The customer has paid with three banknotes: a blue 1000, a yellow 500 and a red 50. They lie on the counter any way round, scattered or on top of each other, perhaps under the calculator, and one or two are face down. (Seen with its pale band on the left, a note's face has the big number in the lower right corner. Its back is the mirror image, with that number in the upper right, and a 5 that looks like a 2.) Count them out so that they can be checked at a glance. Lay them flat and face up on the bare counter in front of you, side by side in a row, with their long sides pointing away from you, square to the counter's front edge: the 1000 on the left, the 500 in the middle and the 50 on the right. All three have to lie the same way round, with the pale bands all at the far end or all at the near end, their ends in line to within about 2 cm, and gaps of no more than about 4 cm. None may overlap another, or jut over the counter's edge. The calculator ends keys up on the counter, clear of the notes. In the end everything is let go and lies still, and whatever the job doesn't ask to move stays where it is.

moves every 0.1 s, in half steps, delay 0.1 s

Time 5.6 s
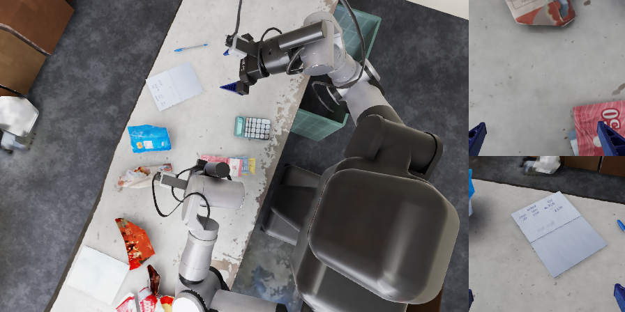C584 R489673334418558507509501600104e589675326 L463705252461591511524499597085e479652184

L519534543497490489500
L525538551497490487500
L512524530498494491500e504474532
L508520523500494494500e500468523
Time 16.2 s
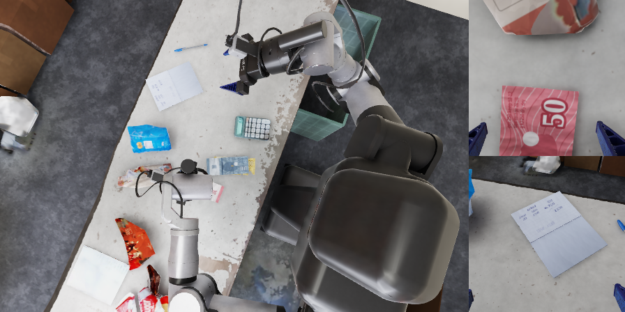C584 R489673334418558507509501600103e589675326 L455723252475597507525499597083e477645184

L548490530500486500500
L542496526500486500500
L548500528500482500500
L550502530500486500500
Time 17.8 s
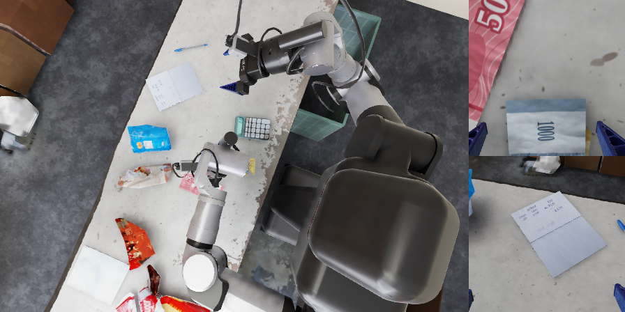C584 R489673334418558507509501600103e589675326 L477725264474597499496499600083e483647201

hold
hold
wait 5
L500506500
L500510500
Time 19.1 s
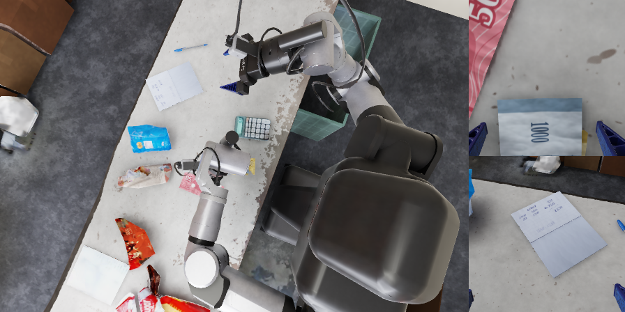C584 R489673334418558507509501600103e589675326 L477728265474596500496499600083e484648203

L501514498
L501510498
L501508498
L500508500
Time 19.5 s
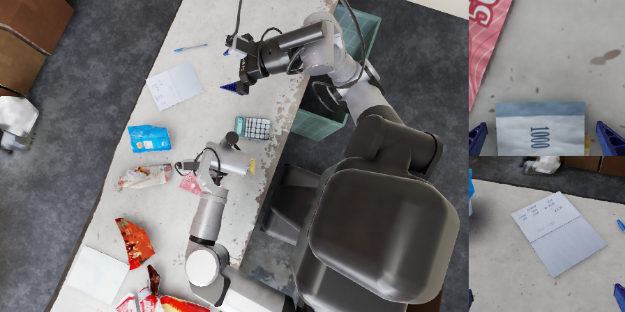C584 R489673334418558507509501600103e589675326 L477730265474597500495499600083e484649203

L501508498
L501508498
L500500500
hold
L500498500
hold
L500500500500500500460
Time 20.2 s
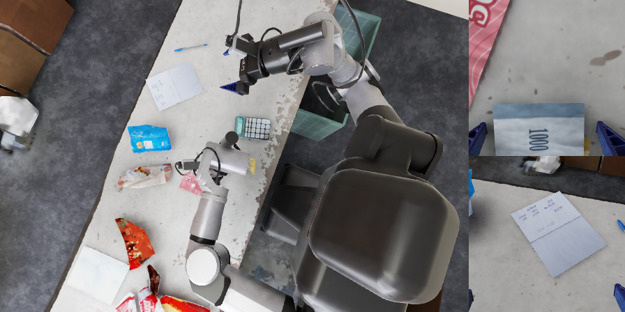C584 R489673334418558507509501600103e589675326 L477730265474597500495499600084e485649203

L501502498500500500460
L501502498500500500470
L501502498500500500477
L501502498500500500477
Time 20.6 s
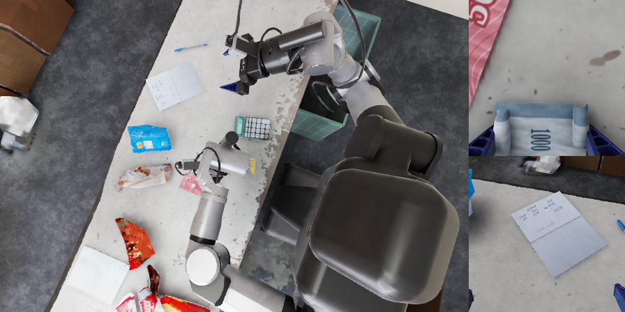C584 R489673334418558507509501600103e589675326 L477730265474596500496499600064e485649203

L501502498500500500477
L500454494500488500490
L499406487501476498490
L494426498502486501490
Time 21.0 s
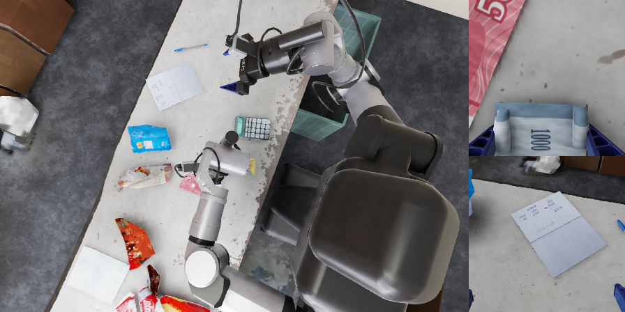C584 R489673334418558507509501600103e589675326 L478725264475597497489500599064e484647203

L497478503
L500500500
hold
hold
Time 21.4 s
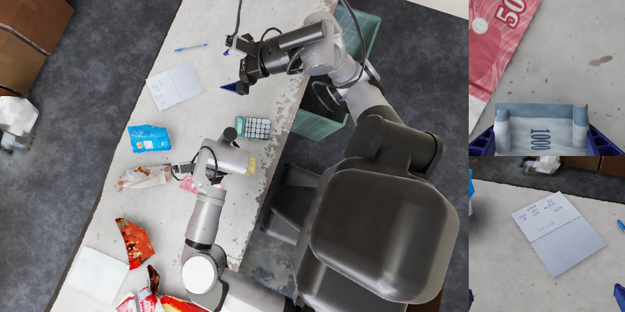C584 R489673334418558507509501600103e589675326 L477719264475597497485499599064e483643202

hold
L499486489500484500490
L497472481500468500490
L495464480500464500490
L495464480500464500490e493462496
L493464479502464501490e491454493
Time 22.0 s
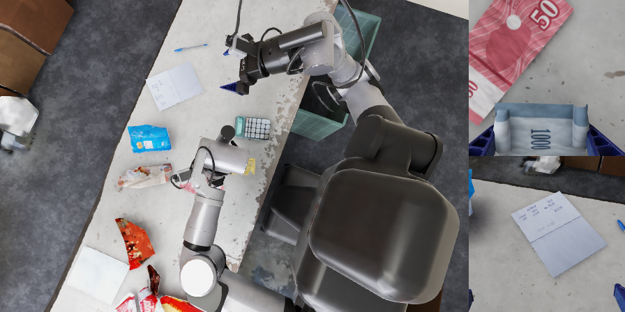C584 R489673334418558507509501600103e589675326 L477713259478597490461500592064e482640202

L487462480501464502490
L492468477499464502490
L492470475500464500490
L490474475500464500490e494460486
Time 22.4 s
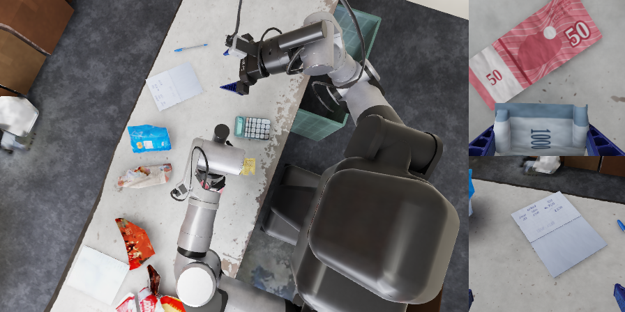C584 R489673334418558507509501600103e589675326 L476707254480597484437500578064e481634200

L490476475502462501490e494454486
L483478472501464504490
L488484468499464502490
L489488466500464500490
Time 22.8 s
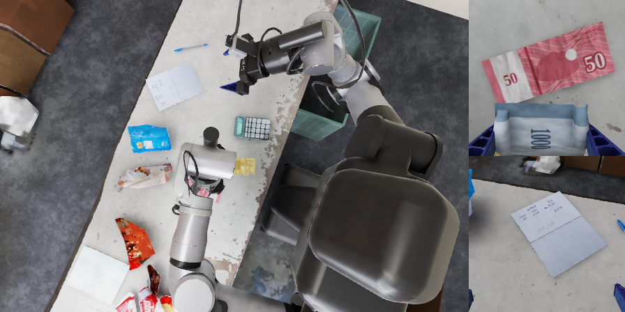C584 R489673334418558507509501600103e589675326 L474702248485597479418499557064e480628197

L487490465500464500490e492470475
L487496463500464500490e493468473
L481496464499464502490
L484500462500464500490
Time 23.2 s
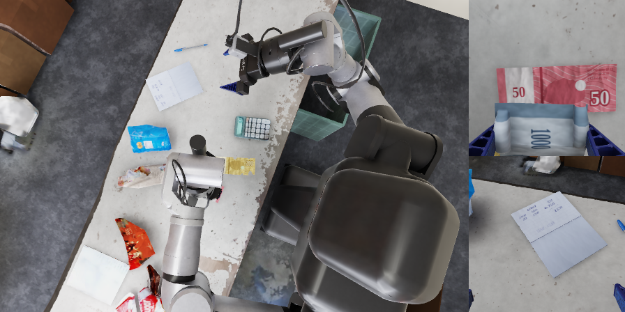C584 R489673334418558507509501600103e589675326 L472701242490597476407499536064e478624192

L486500461500464500490
L487500459500464500490e495480467
L487500459500464500490e496478468
L482498462499462502490
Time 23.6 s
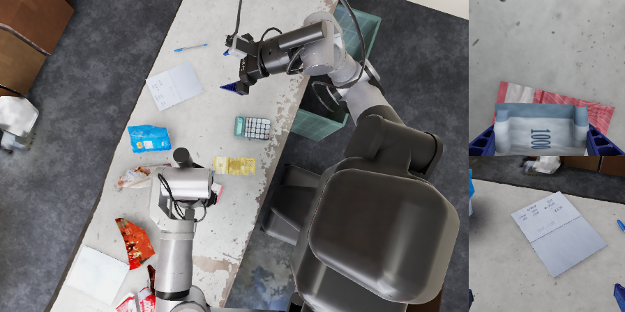C584 R489673334418558507509501600103e589675326 L468701232498597474400499506064e477622185

L485500463500464500490
L486502461501464498490
L486502461500462500490
L485502463500462500490e499486465
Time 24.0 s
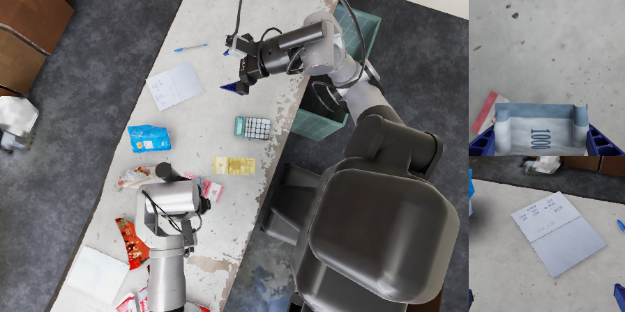C584 R489673334418558507509501600103e589675326 L465701224505597474402499478064e476621178

L488500461500464500490e499484465
L482498460499464502490
L485500463502464501490
L486502461502464501490
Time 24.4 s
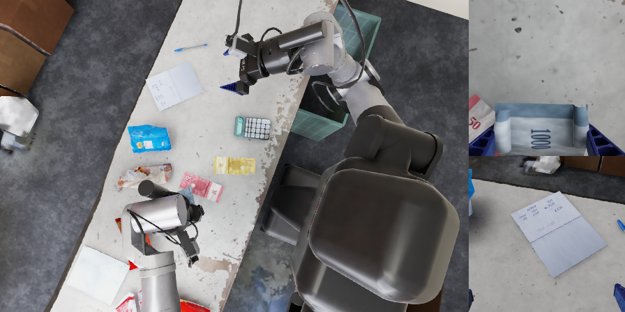C584 R489673334418558507509501600103e589675326 L463701217511597477412499453064e476619170

L486500461500464500490
L488502461501464498490
L488504461501462498490
L490512462500462500490
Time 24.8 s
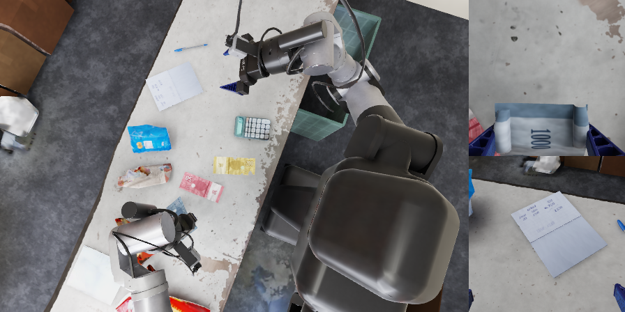C584 R489673334418558507509501600103e589675326 L460701210517597480425499434064e476619163

L493516465500462500490
L503530466500462500490
L509542467500464500490
L522556475500472500490
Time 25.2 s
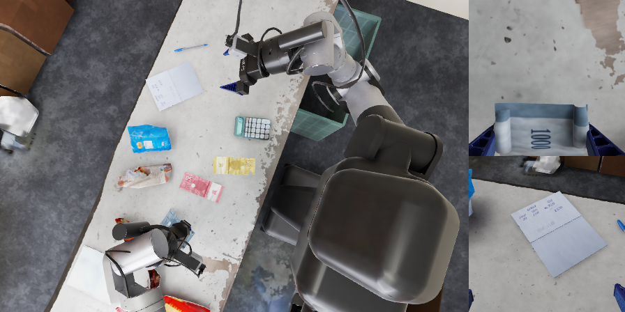C584 R489673334418558507509501600103e589675326 L460706202522597487450499413064e477621155

L525564484500478500490
L528564487501482498490
L520542489501488498490
L515534492
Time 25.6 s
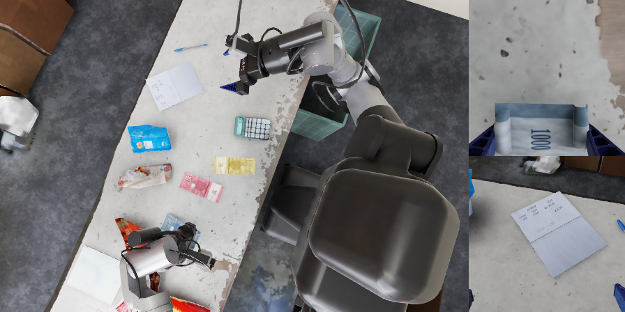C584 R489673334418558507509501600103e589675326 L464717200524597490461500408064e477624152

L509536496
L512536493
L511528497
L509522498500498500490
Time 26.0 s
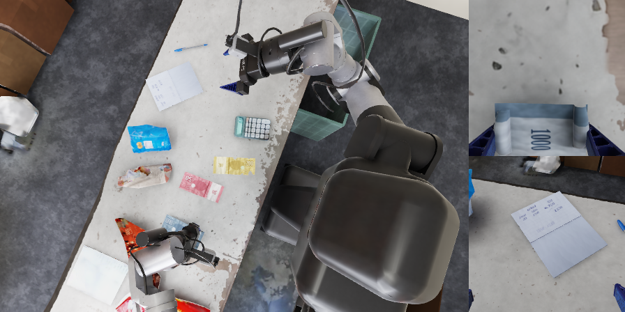C584 R489673334418558507509501600103e589675326 L466724199524597490463500407064e477627151

L507518498
L505516497
L506514500
L506512500
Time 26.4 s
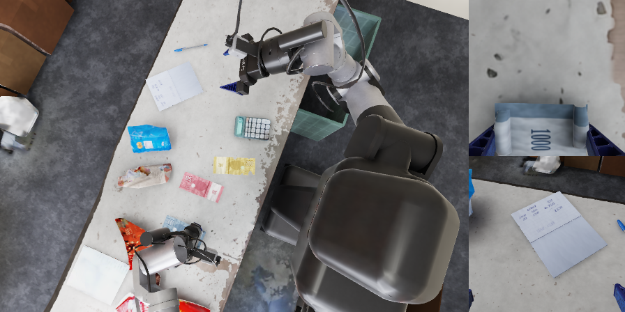C584 R489673334418558507509501600103e589675326 L467727198524597490464500407064e477628151

L504512499
L504514499
L504510501
L502504501
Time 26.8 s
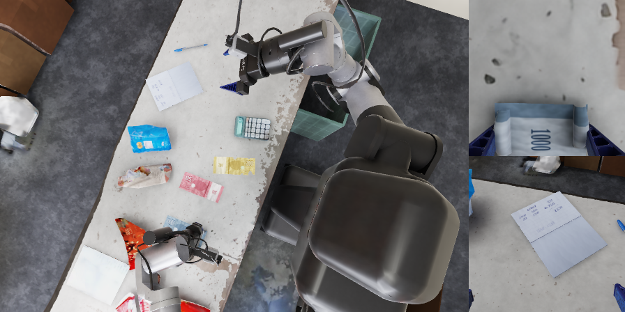C584 R489673334418558507509501600103e589675326 L468729198524597490463500407064e477629151

hold
hold
L500500500500500500521
L500500500500500500521
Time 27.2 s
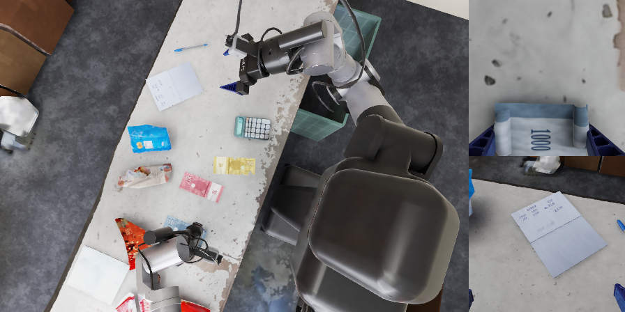C584 R489673334418558507509501600103e589675326 L468729198524597490463500407067e477629151

L500500500500500500516
hold
hold
hold
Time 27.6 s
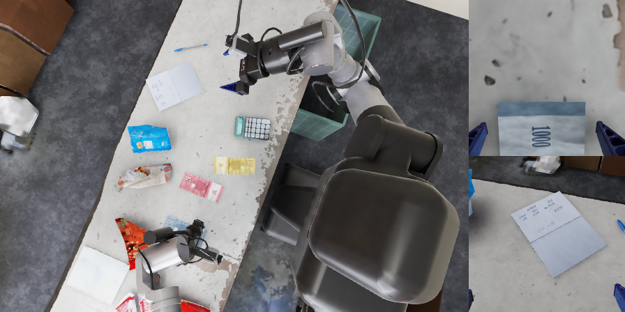C584 R489673334418558507509501600103e589675326 L468729198524597490463500407083e477629151

hold
L500486500499516502500
L500470500501530504500
L500464506503536505500
L500466508503536503500
L503472513503536503500
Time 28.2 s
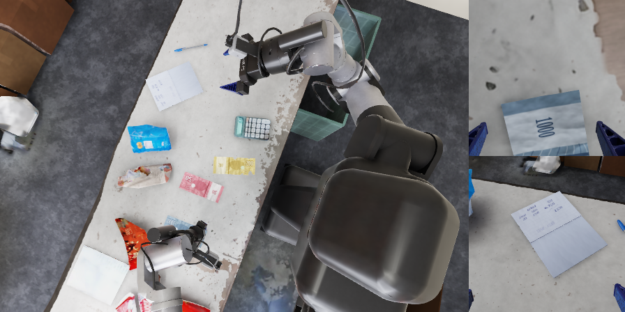C584 R489673334418558507509501600103e589675326 L468725198519597487445500417083e477627151

L501476517503536505500
L504482524503536505500
L507486529503536503500
L507492533503536503500
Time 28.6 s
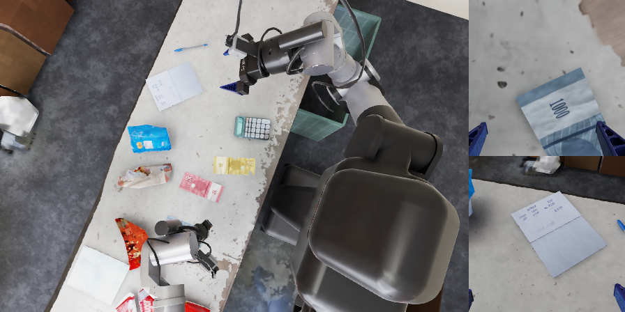C584 R489673334418558507509501600103e589675326 L469721202513598484425499434083e477625153

L509494536503536503500
L510496538504536501500e495512519
L508496538506536502500e495514519
L511500536506536502500
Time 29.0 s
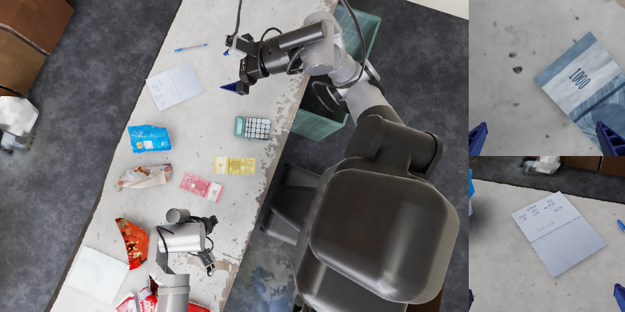C584 R489673334418558507509501600103e589675326 L470720209507599484410499456083e476626158

L511500536504536501500
L510498540504536501500
L506496539506536502500
L504496538506536502500
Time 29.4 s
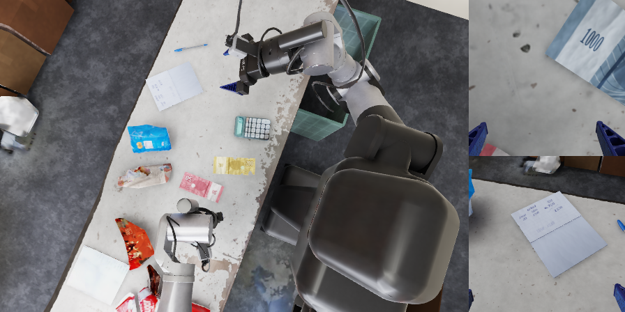C584 R489673334418558507509501600103e589675326 L472720218502599487401500485083e475627163

L506496539506536502500
L508496540506534502500
L506498539506534502500
L506498539504536499500e498516520
